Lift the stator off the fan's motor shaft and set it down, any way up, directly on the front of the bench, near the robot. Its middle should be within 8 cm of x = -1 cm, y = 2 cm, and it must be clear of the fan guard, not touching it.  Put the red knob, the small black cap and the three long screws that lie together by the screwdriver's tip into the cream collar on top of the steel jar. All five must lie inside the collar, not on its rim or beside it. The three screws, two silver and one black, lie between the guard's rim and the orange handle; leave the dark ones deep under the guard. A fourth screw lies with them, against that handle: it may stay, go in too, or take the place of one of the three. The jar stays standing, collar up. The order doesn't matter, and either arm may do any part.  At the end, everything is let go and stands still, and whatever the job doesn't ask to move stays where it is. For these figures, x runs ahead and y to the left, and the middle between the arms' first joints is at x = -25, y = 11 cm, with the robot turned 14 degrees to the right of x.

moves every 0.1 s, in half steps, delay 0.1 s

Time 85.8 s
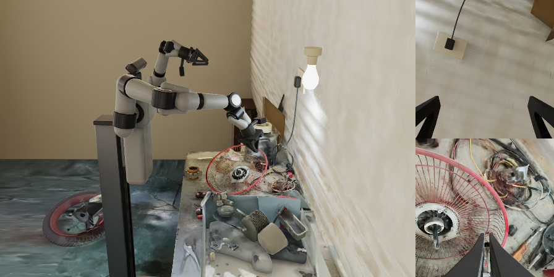C520 R554668658538590522574485435005e463599615 L503589749593536488500531595089e431639801

R512494573495476492496
R512494575495474492496
R514494575495476492496
R515496571495476492496
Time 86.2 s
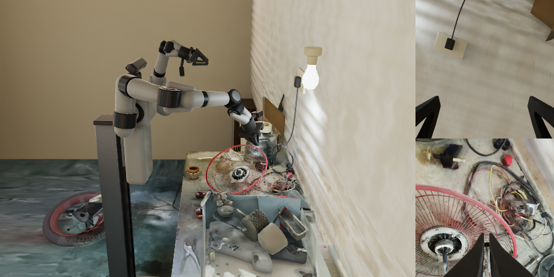C520 R557666674539588527583479449005e467599620 L503589749593536488500531595089e431639801

R515494571495476490496e525512526
R513494571495476490496e525512528
R514494573497478492496
R512498575497476494496
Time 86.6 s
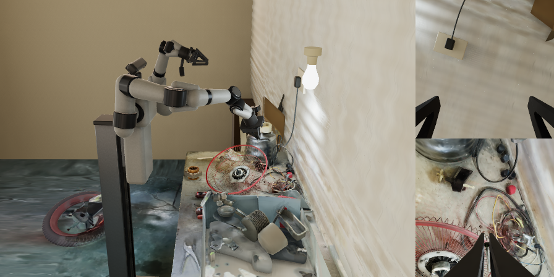C520 R560663688540586531589472464005e472600626 L503589749593536488500531595089e431639801

R513496571495476492496
R514494573495476490496
R514492575497476490496
R514492575497476492496
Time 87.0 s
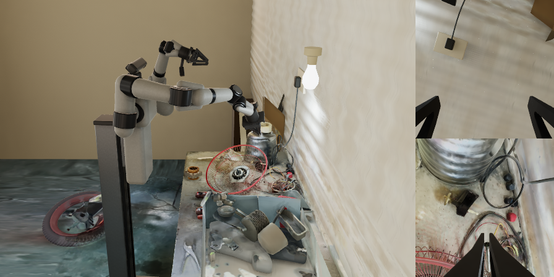C520 R562663702538585536592467479005e476601634 L503589749593536488500531595089e431639801

R516492573495478492496
R516488575495478490496
R512488579497476490496
R512490577497476490496
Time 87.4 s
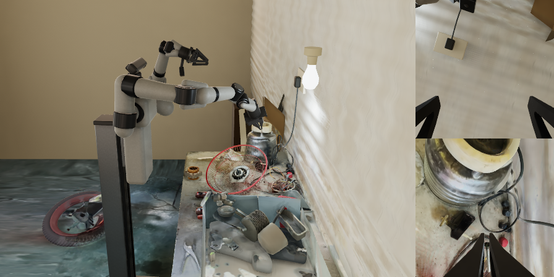C520 R565661716536584540592462495005e480603643 L503589749593536488500531595089e431639801

R514492575497476490496
R512494575497476492496
R510494577497476492496
R510498577497476492496
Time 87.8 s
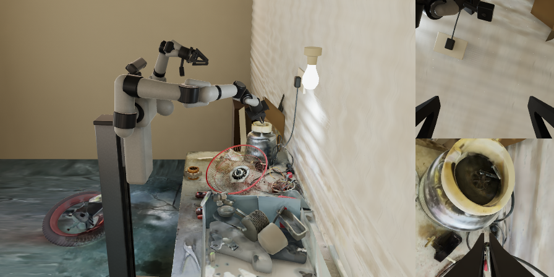C520 R568658729535582544590457509005e482604652 L503589749593536488500531595089e431639801

R510498577497476492496
R509510571497480494496
R506522560498484496496
R503528550498488498496e505530548
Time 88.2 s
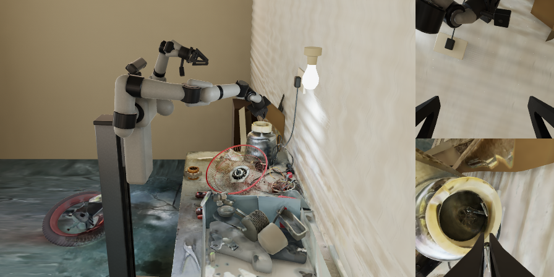C520 R571658744532581548584452525005e484607666 L503589749593536488500531595089e431639801

R504522540498492498496e502524540
R498516522
R497518512
R503520506
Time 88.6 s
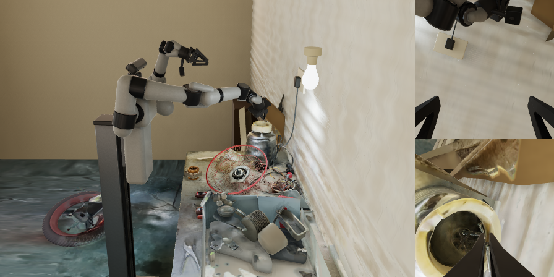C520 R572661751531581549582451529005e484610673 L503589749593536488500531595089e431639801

R505524506
R503520506
R501516506
R503512506
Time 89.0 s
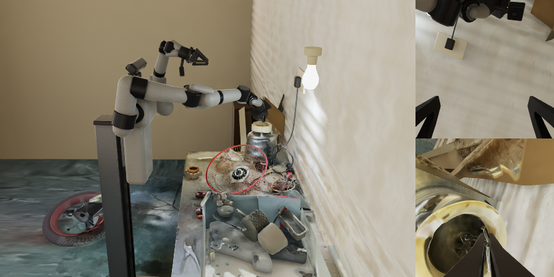C520 R572664751530582549582452530005e484612675 L503589749593536488500531595089e431639801

R504514504
R502516502
R500512502
R502506500
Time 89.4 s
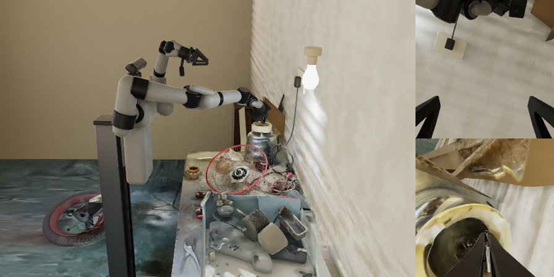C520 R572667752530582549583452530005e484613676 L503589749593536488500531595089e431639801

R504504502
R504504500
hold
hold
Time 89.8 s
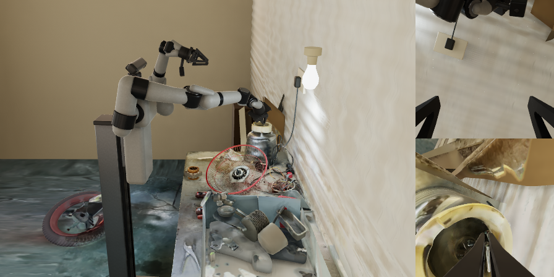C520 R572667752530582549583452530005e484613677 L503589749593536488500531595089e431639801

hold
hold
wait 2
R500500500500500498514
R500502500500500498511
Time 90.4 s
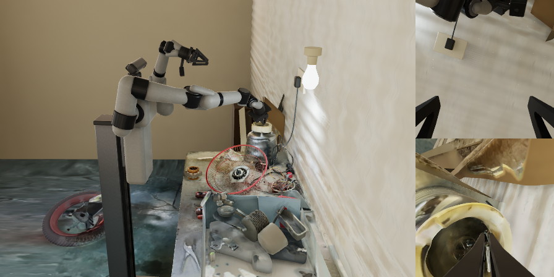C520 R573667752531582549582452530005e484614676 L503589749593536488500531595089e431639801

R498490500500498500515
R502476498500500502507
R497460490
R491448487
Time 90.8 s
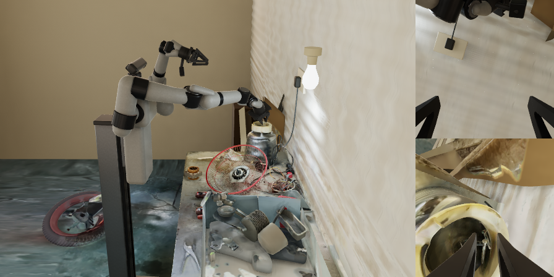C520 R573665752531581550582451530021e484613675 L503589749593536488500531595089e431639801

R490464459498502502500
R495484428498504504500
R499494414499508506500
R503500411499510506500
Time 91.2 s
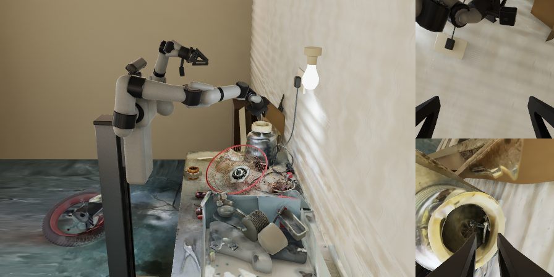C520 R569658748529581550582452531021e484609667 L503589749593536488500531595089e431639801

R501502417501508506500
R498504424501506506500e497502432
R496508424501506506500e495504436
R496512420501506508500
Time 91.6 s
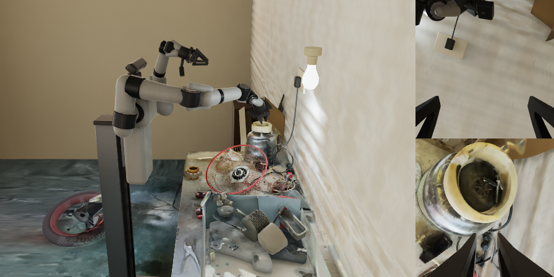C520 R570659730528582549585455526021e484607652 L503589749593536488500531595089e431639801

R495516416499506510500
R492514420499504510510
R488512427501504510510
R488512427501504510506
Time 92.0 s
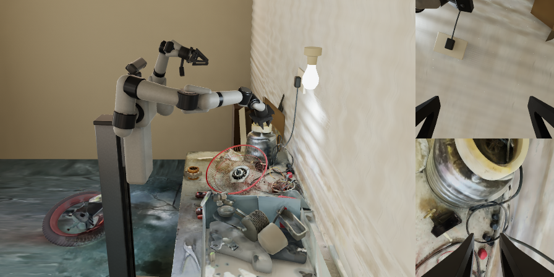C520 R570660714527584548588459522027e481607641 L503589749593536488500531595089e431639801

R490514425501504510500
R488516425501504510500
R488514427501504510500
R488514427501504510500
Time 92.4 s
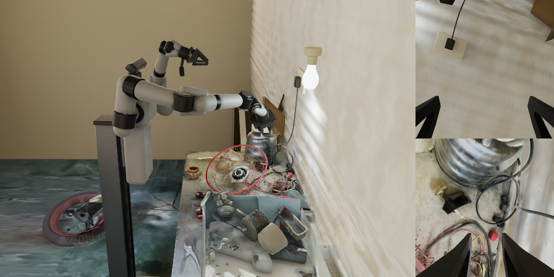C520 R569662699524585547591463519030e478606633 L503589749593536488500531595089e431639801

R488514427501504510500
R486514427501504510500
R486514427501504510500e482510460
R486514427501504510500e482512462
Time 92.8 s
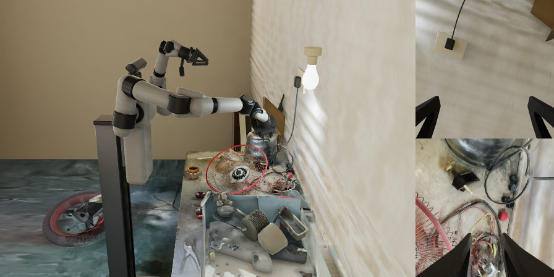C520 R568664684521586547593468516030e475607626 L503589749593536488500531595089e431639801

R490514427501504508500
R490512425501504508509
R492506426501504508509
R494508424501504508505
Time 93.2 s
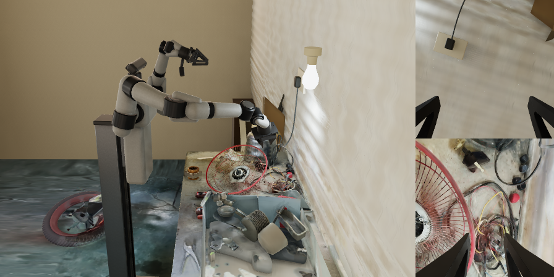C520 R566667670518586547595473513036e471608619 L503589749593536488500531595089e431639801

R492510426503504508500
R490512427503504508500
R490514427501504508500
R492518426501506510500
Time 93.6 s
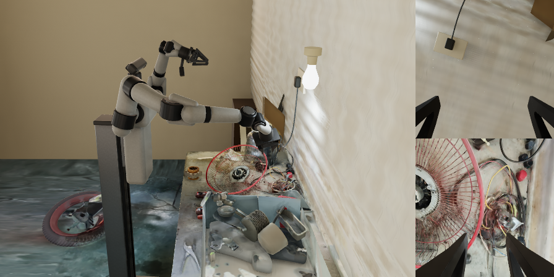C520 R565669655515587548597477510039e469609616 L503589749593536488500531595089e431639801

R493522430501506510500
R493526430501504508500
R493534434501504510500
R494544438501504510500
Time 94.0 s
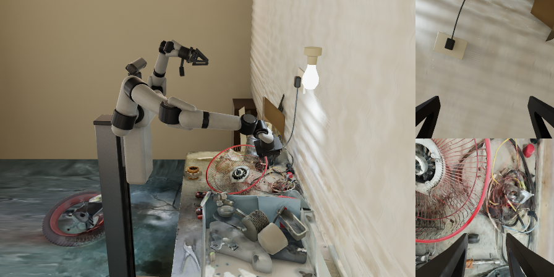C520 R565672643513587548598482506039e469612614 L503589749593536488500531595089e431639801

R492550445501504510500
R495560470501504510500
R500568484501504510500
R501568494503502510500
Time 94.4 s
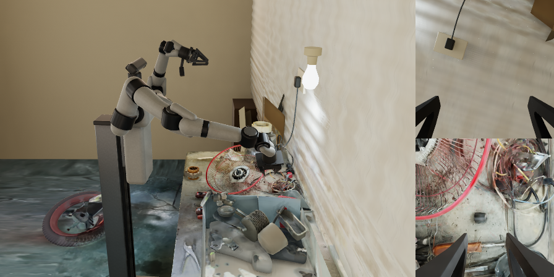C520 R564683630510588547599488500039e471618614 L503589749593536488500531595089e431639801

R496546502503500508500e513532509
R496538504e509526505
R500534504500500504500
R500534500
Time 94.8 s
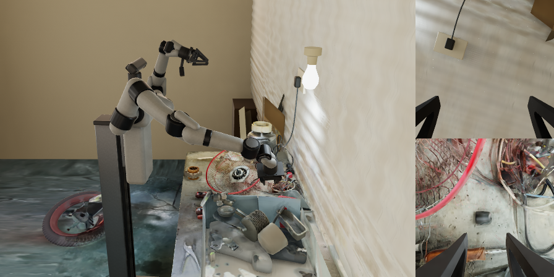C520 R565693629508587548600492499039e474624617 L503589749593536488500531595089e431639801

R496532504500498504500
R498526504500498504500
R498520504
R499514506502500504500
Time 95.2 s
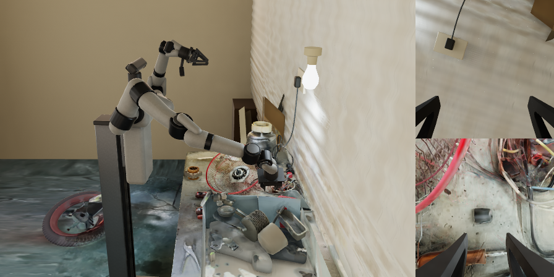C520 R565698628507588548600493498039e476627620 L503589749593536488500531595089e431639801

R498512504
R498512502
R498512502
R496512504
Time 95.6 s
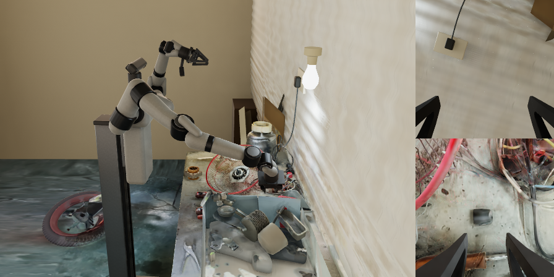C520 R566701628506587548600494497039e478629621 L503589749593536488500531595089e431639801

R496510504
R498506502
hold
R498500502
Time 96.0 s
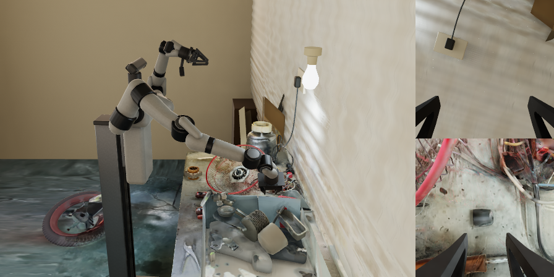C520 R566702628506587548600495497039e478630622 L503589749593536488500531595089e431639801

R496498504
R496500504
R500498502
R502496500
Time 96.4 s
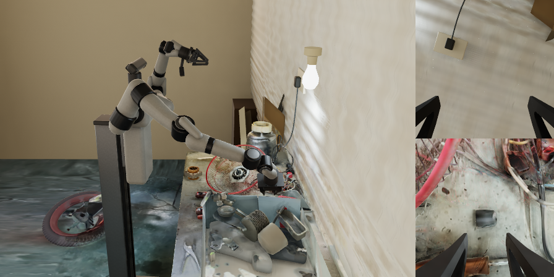C520 R565703629505588548600495497039e478630622 L503589749593536488500531595089e431639801

hold
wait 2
R499512510
R500526520498500502500
R502536524
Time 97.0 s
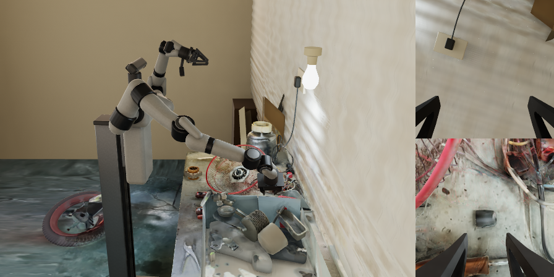C520 R565703629505588548600496498039e478630622 L503589749593536488500531595089e431639801

R505542528
R504536516
R503530506
R502518502
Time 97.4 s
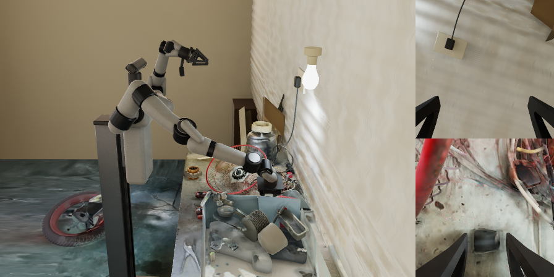C520 R565710634504588548600496499039e480634625 L503589749593536488500531595089e431639801

R500514500
R502508500500502498461
R502506498500502500461
R502504498500502500476
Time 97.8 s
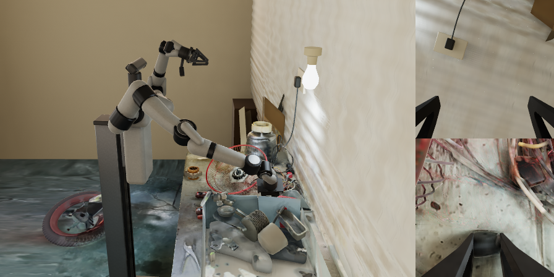C520 R565711634504588548600496499025e480635625 L503589749593536488500531595089e431639801

R500504500500502500476
R498504500500502500476
R499492492
R501482486
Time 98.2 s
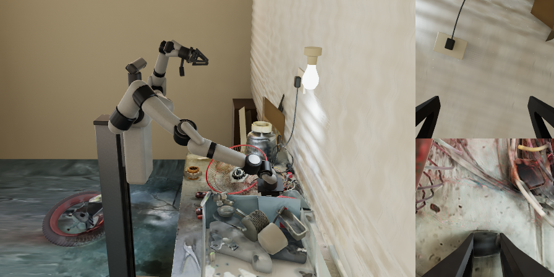C520 R565711635504588548600496499025e480635625 L503589749593536488500531595089e431639801

R499460472
R500438466
R503442470
R504462479
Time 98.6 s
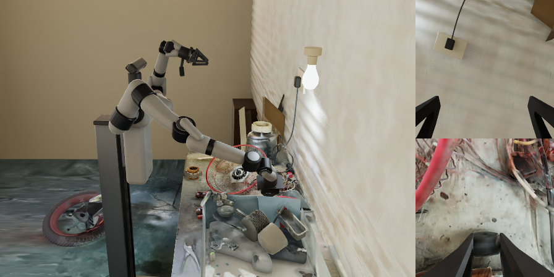C520 R565705629504588548600496497025e479631623 L503589749593536488500531595089e431639801

R501484494
R500494502
R500494502
R500496504
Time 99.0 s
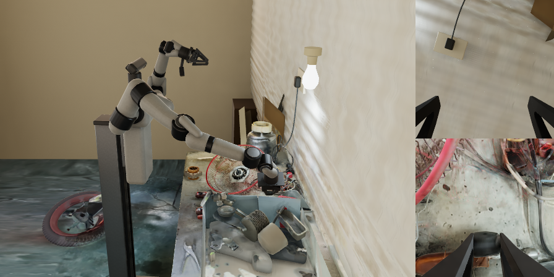C520 R565702627505588547600496497025e478629622 L503589749593536488500531595089e431639801

R500496504
hold
hold
hold
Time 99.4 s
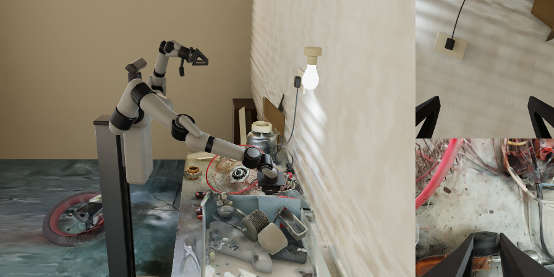C520 R565702628505588548600496497025e478629622 L503589749593536488500531595089e431639801

hold
R500480502
R498462502500500498490
R500424500499500494490
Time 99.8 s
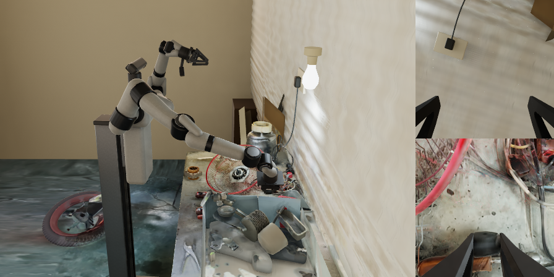C520 R564700629503588548600497498025e477627621 L503589749593536488500531595089e431639801

R500396498501500490490
R501390512501502490490
R502402524499502490490
R502426554499500490490
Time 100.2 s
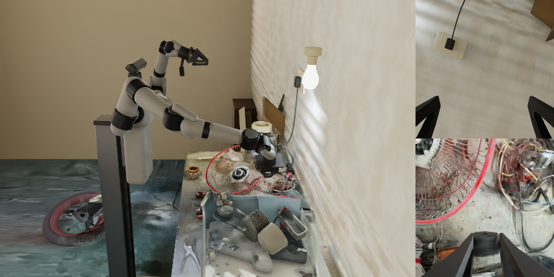C520 R563682632507587549600493499025e472617616 L503589749593536488500531595089e431639801

R504438580501500490490
R506458582501500492490
R507470572499500492490
R507482566499500494490
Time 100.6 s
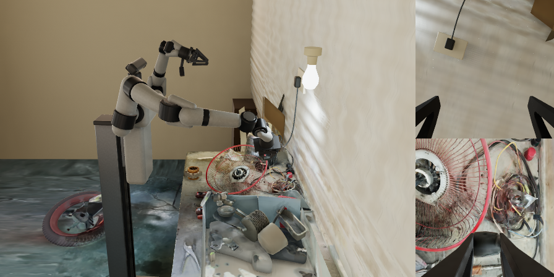C520 R563671646511586550599487500025e468610615 L503589749593536488500531595089e431639801

R505486570e507500507
R508486576501498494490e509502509
R508488578501498492490
R505494572
